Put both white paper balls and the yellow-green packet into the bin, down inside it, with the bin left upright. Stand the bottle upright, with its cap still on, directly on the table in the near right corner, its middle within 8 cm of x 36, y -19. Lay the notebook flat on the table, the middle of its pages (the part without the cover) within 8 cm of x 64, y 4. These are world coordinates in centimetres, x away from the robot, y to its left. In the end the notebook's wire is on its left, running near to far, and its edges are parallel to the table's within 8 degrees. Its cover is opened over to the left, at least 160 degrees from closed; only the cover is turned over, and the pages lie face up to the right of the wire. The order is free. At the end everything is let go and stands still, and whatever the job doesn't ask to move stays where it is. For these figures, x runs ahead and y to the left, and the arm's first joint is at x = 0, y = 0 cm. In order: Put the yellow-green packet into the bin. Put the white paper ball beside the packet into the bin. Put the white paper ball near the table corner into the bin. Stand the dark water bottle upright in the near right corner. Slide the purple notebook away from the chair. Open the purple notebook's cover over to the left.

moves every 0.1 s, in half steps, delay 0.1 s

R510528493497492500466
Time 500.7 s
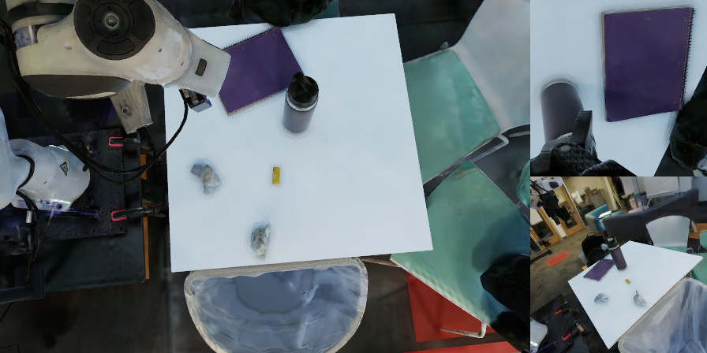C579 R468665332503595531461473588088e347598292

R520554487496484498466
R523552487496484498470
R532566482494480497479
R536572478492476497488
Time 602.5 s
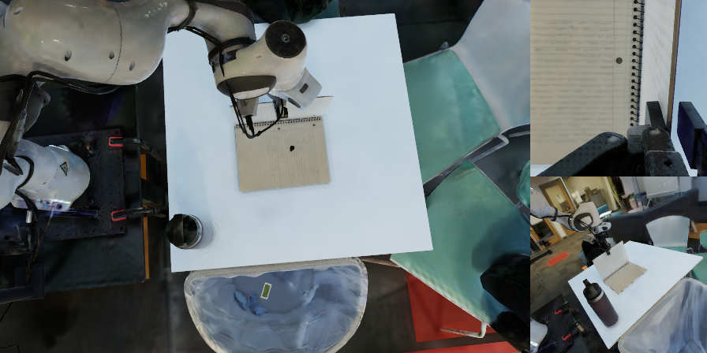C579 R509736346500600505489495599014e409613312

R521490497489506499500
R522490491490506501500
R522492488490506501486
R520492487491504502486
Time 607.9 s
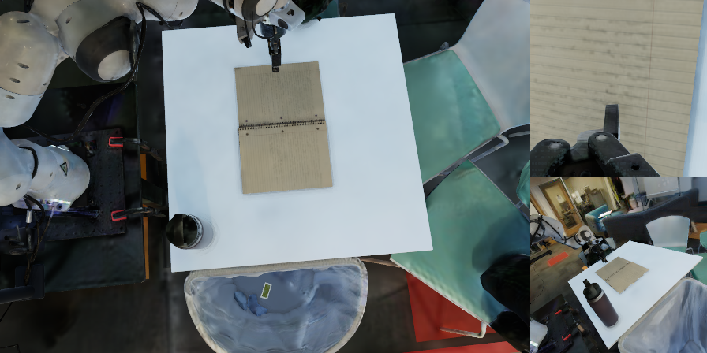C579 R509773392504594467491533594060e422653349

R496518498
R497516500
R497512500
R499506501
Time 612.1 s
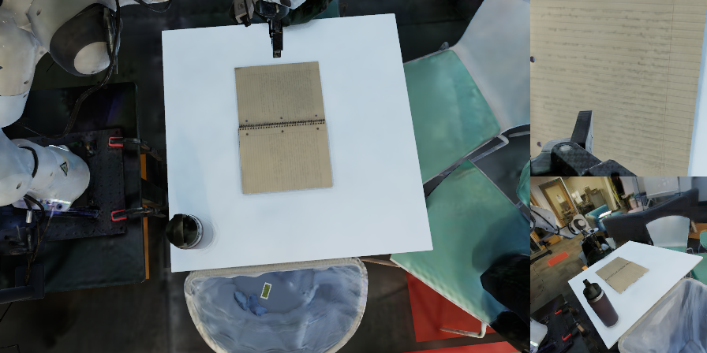C579 R508751392503594467492533594087e418641346

hold
hold
hold
hold
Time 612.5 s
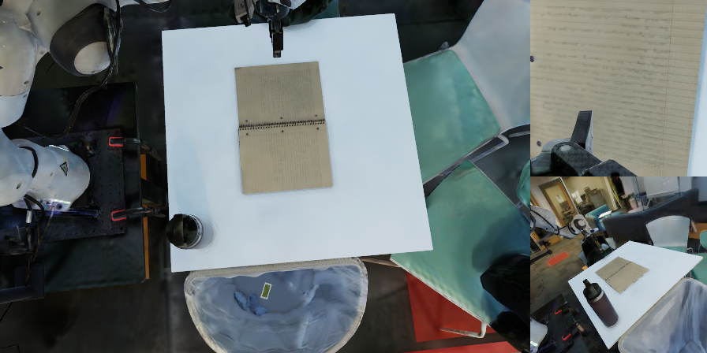C579 R508751392503594467492533594087e418642346

hold
hold
hold
hold
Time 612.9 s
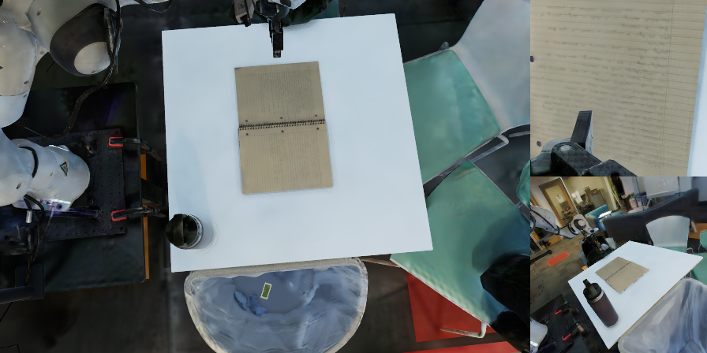C579 R508751392503594467492533594087e418642346

hold
hold
hold
hold
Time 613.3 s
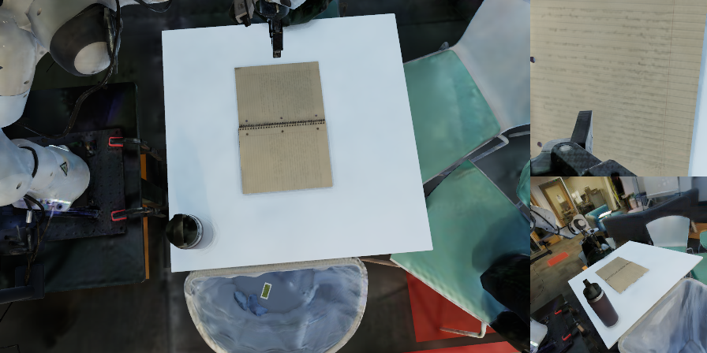C579 R508751392503594467492533594087e418642346

done
